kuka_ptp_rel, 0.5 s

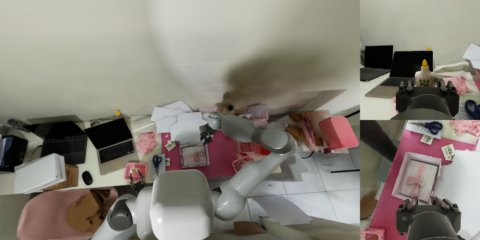R joints 68 47 -125 107 46 -11 -53, 368 -211 193, -17 16 -97, 94 33 -10, 36. L joints 110 -48 8 -112 3 -34 -77, 207 291 127, 93 36 -9, 36 -93 -2, 57. Camera 69 -42 1364, 38 -2 -92, -8 -100 -1

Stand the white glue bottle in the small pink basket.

R: GRIP(36.2)
L: PTP_REL {A1 2.37, A2 -3.12, A3 -3.91, A4 0.73, A5 0.03, A6 -0.60, A7 4.06}
L: GRIP(44.7)
